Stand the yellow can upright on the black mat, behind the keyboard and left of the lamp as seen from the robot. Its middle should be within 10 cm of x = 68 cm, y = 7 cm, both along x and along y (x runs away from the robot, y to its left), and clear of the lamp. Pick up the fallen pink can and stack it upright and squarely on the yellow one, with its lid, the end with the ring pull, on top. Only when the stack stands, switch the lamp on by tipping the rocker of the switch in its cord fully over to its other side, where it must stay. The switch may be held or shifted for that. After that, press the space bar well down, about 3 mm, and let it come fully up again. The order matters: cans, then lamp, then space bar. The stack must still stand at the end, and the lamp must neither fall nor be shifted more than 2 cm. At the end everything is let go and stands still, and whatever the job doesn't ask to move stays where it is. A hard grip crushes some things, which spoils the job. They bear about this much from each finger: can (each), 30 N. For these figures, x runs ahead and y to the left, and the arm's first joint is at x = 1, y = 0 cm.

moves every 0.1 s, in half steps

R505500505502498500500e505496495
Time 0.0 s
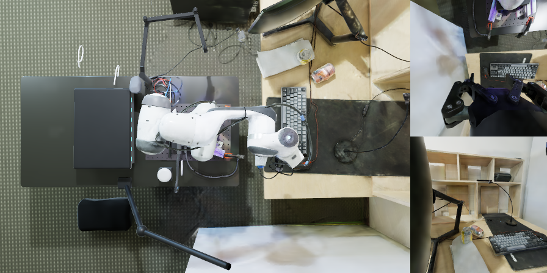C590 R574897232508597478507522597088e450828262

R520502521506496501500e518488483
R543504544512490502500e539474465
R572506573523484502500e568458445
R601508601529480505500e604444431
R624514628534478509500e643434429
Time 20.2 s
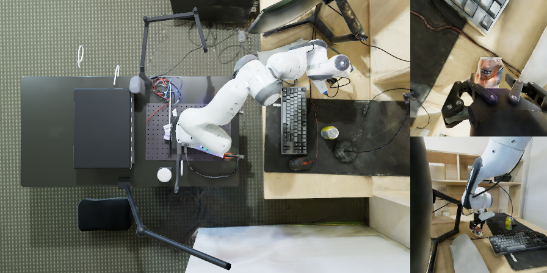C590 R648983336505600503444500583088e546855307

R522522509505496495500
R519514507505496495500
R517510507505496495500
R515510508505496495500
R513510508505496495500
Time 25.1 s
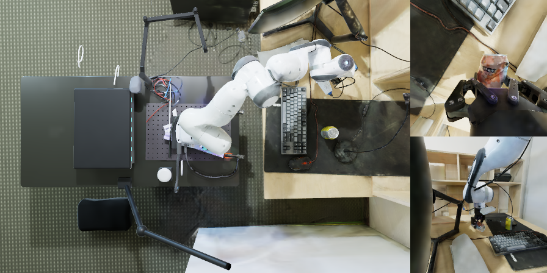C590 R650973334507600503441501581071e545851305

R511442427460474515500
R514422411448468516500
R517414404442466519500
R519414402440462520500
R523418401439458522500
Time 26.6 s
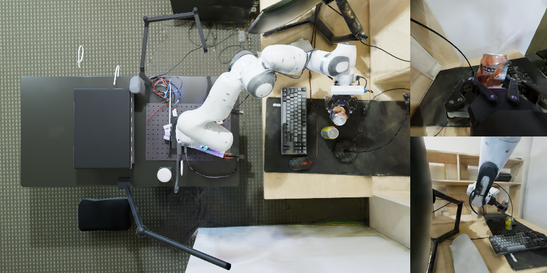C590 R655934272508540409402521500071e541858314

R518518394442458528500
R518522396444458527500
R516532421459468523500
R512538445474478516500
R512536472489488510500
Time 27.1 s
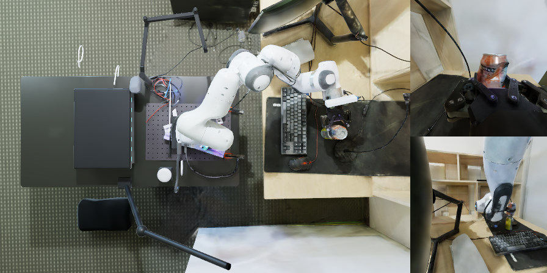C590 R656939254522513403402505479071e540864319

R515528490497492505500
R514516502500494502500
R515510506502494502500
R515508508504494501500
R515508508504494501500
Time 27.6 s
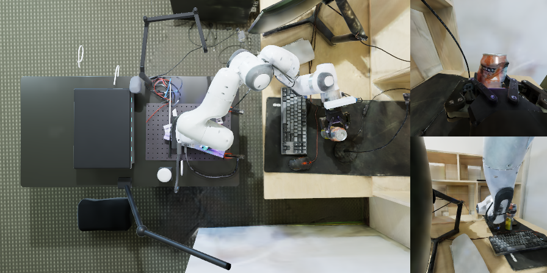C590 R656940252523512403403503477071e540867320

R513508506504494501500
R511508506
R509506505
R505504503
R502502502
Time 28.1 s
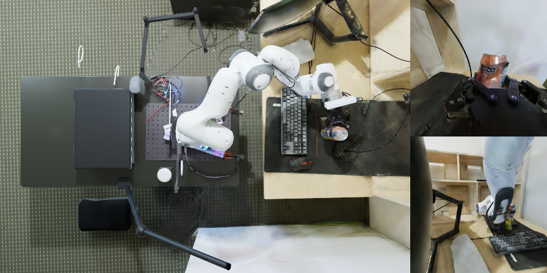C590 R658941253525514404403504475071e540867320

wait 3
R500502500
R500504502
R498508502
R499510504
R499514504
R498516502
R500516502
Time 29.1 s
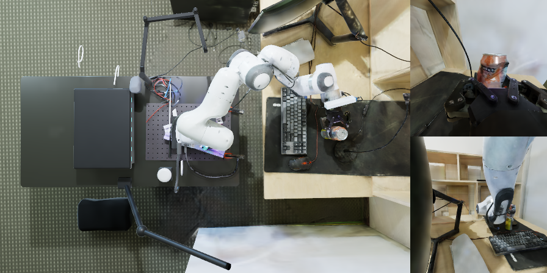C590 R658942253526513404403503474071e540867320

R500516502
R500514502
R501514504
R499512504
R499512504
R501512504
R501510504
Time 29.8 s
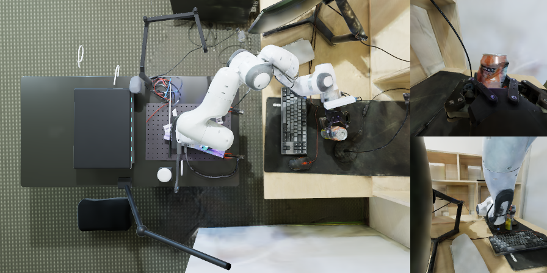C590 R657943253526513404403502474071e540868320

R500510502
R500508502
R502506500
hold
hold
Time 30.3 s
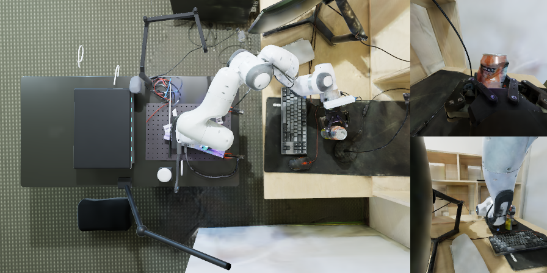C590 R657944254526514404403502474071e540868320

hold
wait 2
R496498501
R496498501
R496496501
R496496501
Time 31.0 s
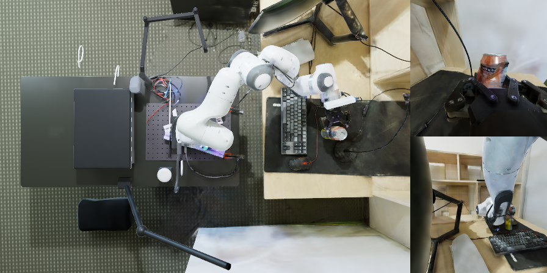C590 R658945253525514404403503475071e541868320

R498496500
R498498500498502500517
R498498502498500500517
R498498502500500500515
R500500502500500500505
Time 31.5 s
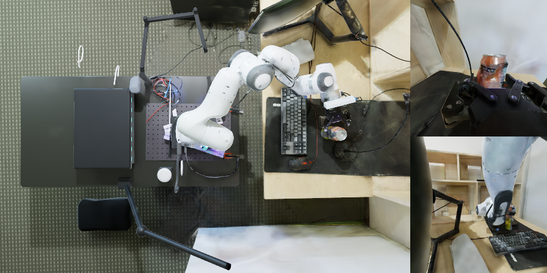C590 R658944253525514404403503475088e541868320

R496496513502500500500
R494494525506500501500
R485486559517500503500
R477480587527500506500
R488482601541502506500
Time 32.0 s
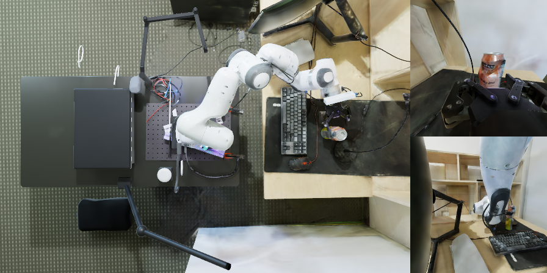C590 R657944261525519405403507475088e539866320

R501486605553504504500
R527498593566508497500
R551508579574510492500
R570518570577510490500
R584524568579508487500
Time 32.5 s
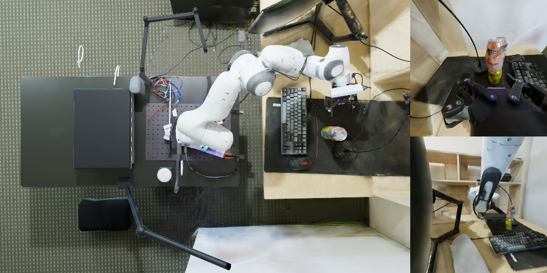C590 R663945279522552418403521488088e541858314

R588526571580506483478
R587528577578506481478
R589534573576506482481
R590540567574506482491
R596562541572504482500
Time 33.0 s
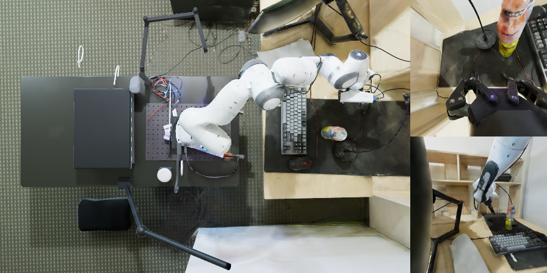C590 R676950290524580446406533507065e550856303

R602580516568502483500
R609600487562502484500
R614614468556500485500
R608614465548500486500
R600608470540498485500
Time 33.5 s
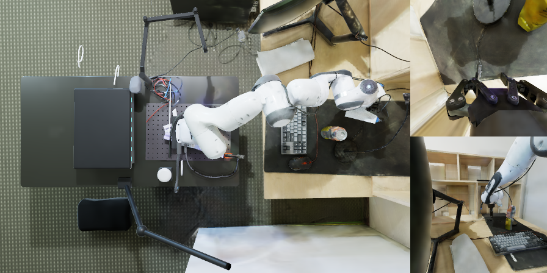C590 R695968288530594483410534529065e564864287

R578582483528496487500
R562560496518494489500
R541536506511492492500
R528522512505492493500
R518514509501492494500
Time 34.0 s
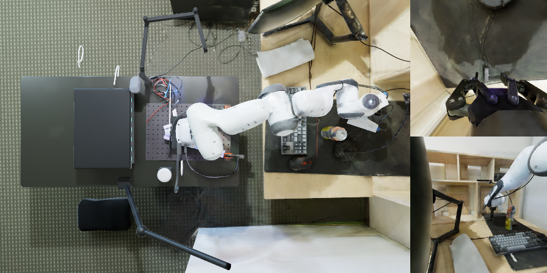C590 R702975286533594494412533535065e571873280

R511512506499492494500
R509514503497492496500
R506516499497492496500
R506516497497492496500
R504512497497494496500
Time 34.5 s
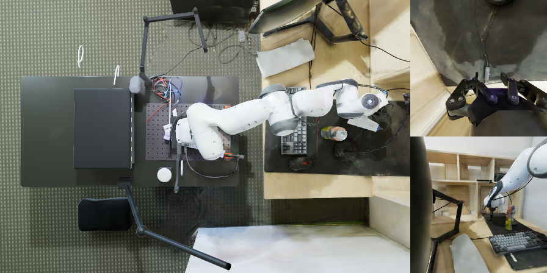C590 R703976287534594495412534532065e571875280

R502506498
hold
R500496498
R500494498
R498494498
R498496498
R498496498
R498496498
R498496498
R498496498
R496498501
R496498501
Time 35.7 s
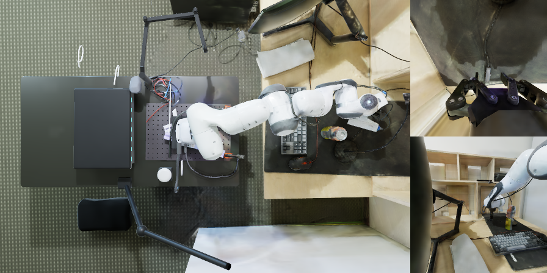C590 R704977286536593494412536531065e571875280

R496498501
R496498501
R496500501
R496500501
R494502501
R494502501
R498502500500502502478
R502504502500502502478
R511508502502504502481
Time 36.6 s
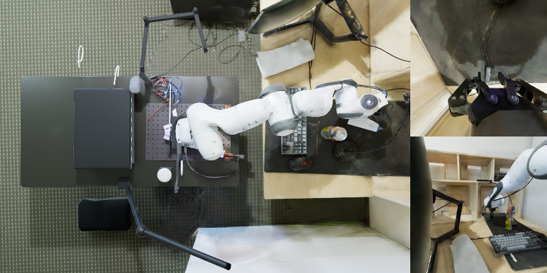C590 R704977286536593495412535531048e571875280

R519512503502504502491
R521526503
R523538502
R520548501
R520552501
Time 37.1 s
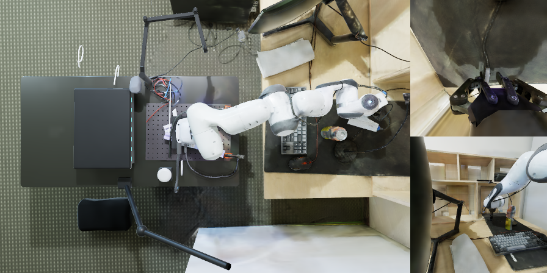C590 R704980287534594495411534531043e572878280

R520542501
R521532503
R521524503502504498460
R521520503502504498460
R519516503502506498460
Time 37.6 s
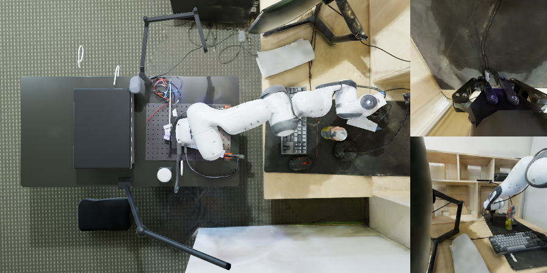C590 R705984287534594494411534531025e573881280

R516516501502506498469
R514514502502504498480
R514516502502504498484
R514516502502504498484
R514514502502504498484
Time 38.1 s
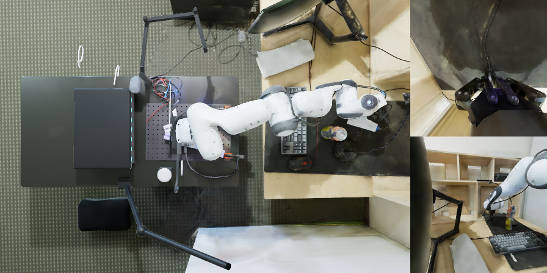C590 R705984287533594494411533532016e573882280

R514514502
R514514502
R514514502
R514514502
R514514502
R514514502
R514514502
R514514502
R514514502
R514512502501502496526
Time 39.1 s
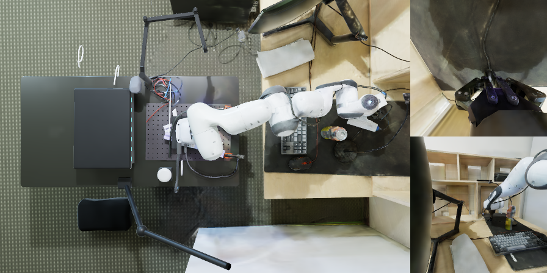C590 R705984286533594494411533533016e573883279

R514510502501502496526
R514510502501500496526
R515504504501500496517
R513486506501500496507
R509476509
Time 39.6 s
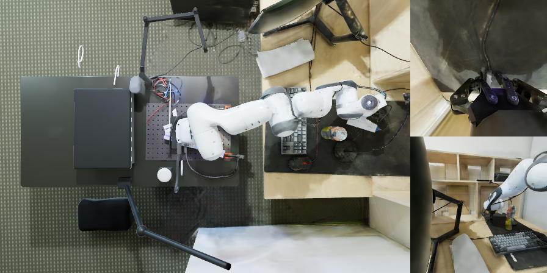C590 R705985286533594494412533533042e573883280

R492448524
R475418536
R435392565
R398374585
R360378587500502498460
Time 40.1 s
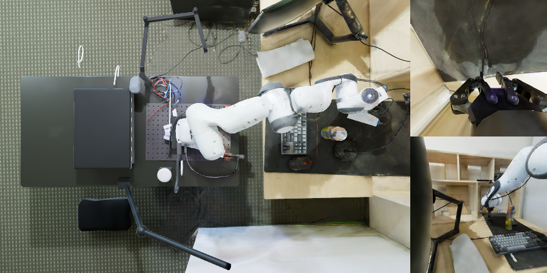C590 R701974296535594495412534533040e569872284

R330388578498502500460
R298418544498502500461
R278444515498500500471
R260466492498500500482
R248482480500500502492
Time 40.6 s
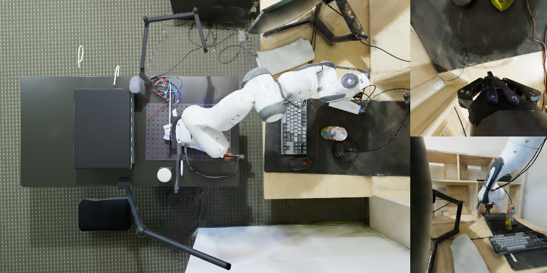C590 R673963306535594494412535533000e551847292

R246494468502492510500
R251498461502484514500
R261504447504474524500
R273510433503464530500
R284512429503458534500
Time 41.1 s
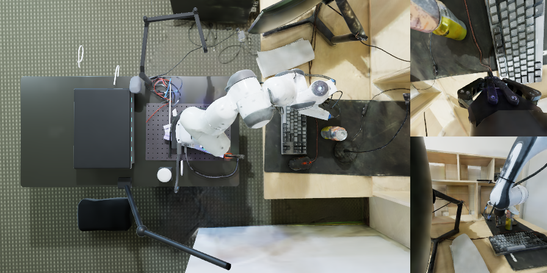C590 R636969299522597494406523526000e536831286

R295514432506454536500
R319508442505458532500
R343504452506464527500
R384494470507472519500
R416490483506478513500
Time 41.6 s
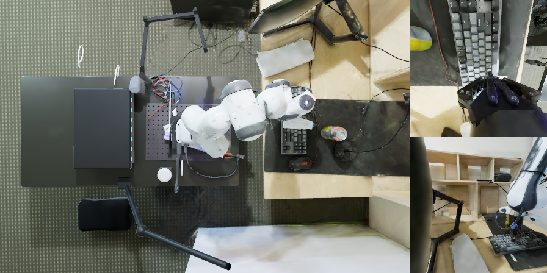C590 R604976286501600496400501505000e530823275

R451482496507486507500
R472480502507490503500
R485478504506492499500
R491478506506494499500
R493478505506494499500
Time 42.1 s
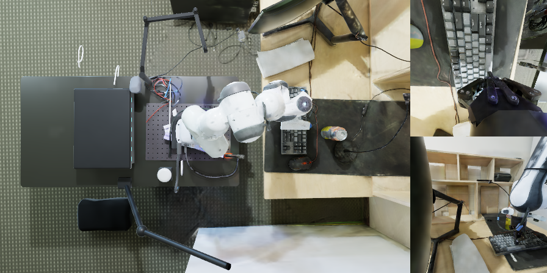C590 R600976285499600497400499501000e528822274

R493478505506496499500
R492480503506496499500
R494484501
R496492501
hold
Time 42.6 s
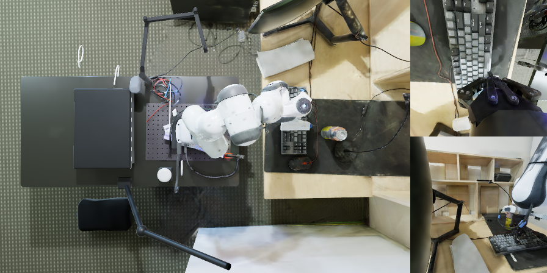C590 R599973286499600500400499499000e525820271

hold
R500506500
R502506500
R504506499
R504506499
R504506499
R504504499
R504504499
R504504499
R504504499
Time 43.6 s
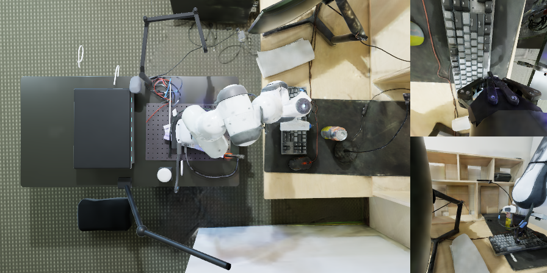C590 R598973286499600500400499499000e525820271

R506502501
R506500501
R506500501
R504500501
hold
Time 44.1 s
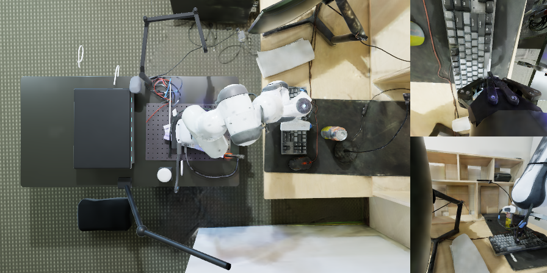C590 R599974286499600500400499499000e526821271

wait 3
R502506500
R502512498
R505526495
R507540495
R509540494
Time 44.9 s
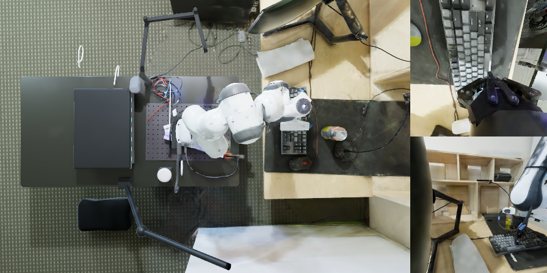C590 R599976285498600500400498500000e527822273

R509538492499498496500
R509530492
R509522494
R508514497
R508510497
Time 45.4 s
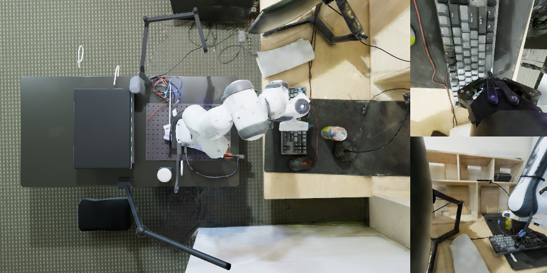C590 R599981285499600499400499500000e532824276

R508508497
R505508495
R505508495
R505508495
R505508495
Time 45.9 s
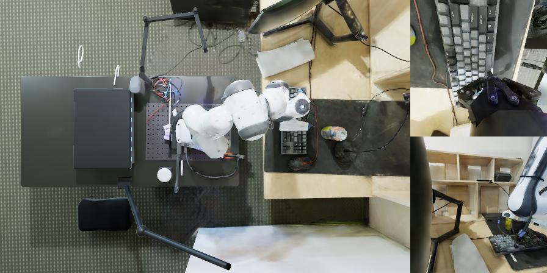C590 R599981285499600500400499500000e532825276

R505508495
R503508495
R501508496
R501508496
R501508496
R501508496
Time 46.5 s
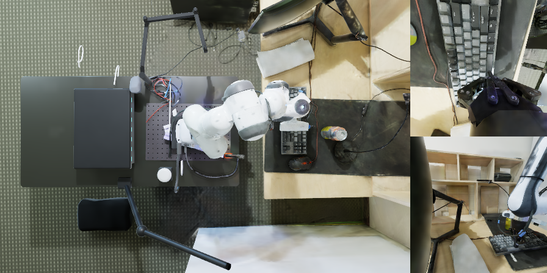C590 R600981285500600500400500499000e532825276

R499508496
R497508496
R495508495
R495508495
R495508495
R493496495
R493484495
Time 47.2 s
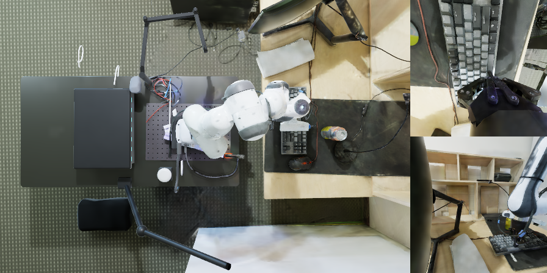C590 R600981285501600500400501499000e532824275

R487458482498500502540
R481430469498500502540
R465406449498502502540
R451388435500504502540
R438388439505504503540
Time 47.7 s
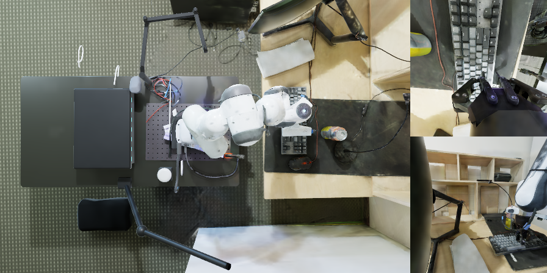C590 R601974276501600496400501497036e527821270

R431394448507504503540
R436416468507504503540
R444434481507506503537
R454454493505506503527
R462468500503504504517
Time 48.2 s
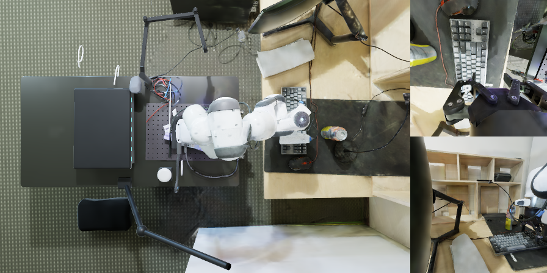C590 R596964270501600499400501497084e515816259

R468476501503504504508
R472480500
R472480500
R474480500
R478478503
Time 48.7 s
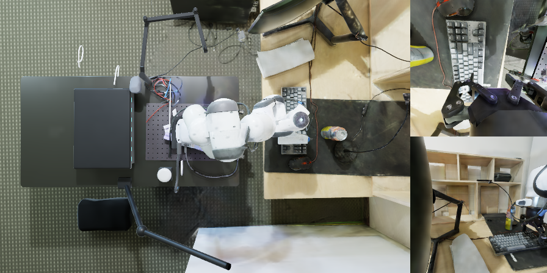C590 R593963269499600498400499498088e513815257

R487480506
R495482509
R499488508
R503496506
R504502501
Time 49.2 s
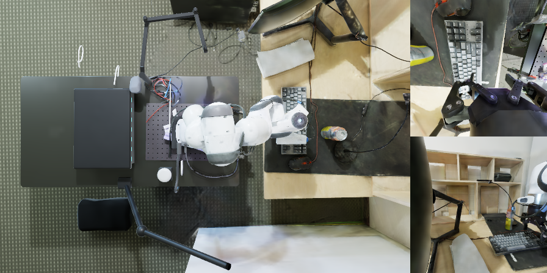C590 R592960270500600500400500499088e508815254

R504506499
R504506497
R504506497
R504506497
R504506497
R504506497
R506504499
R506502499
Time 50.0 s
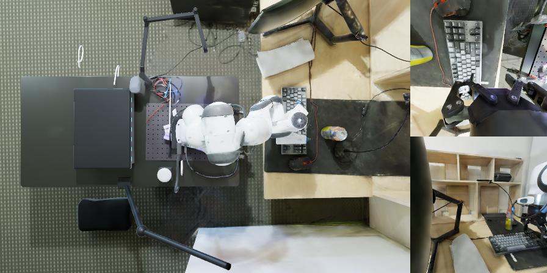C590 R591961270499600500400499499088e509815255

R508500501
R508498501
R508498501
R506500501
hold
